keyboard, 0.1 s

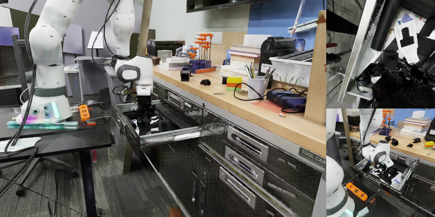R -96 459 1141, -2 100 0, 68 2 73, 45. Camera 257, 0 31 95, 100 0 0

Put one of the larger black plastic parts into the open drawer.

> z15
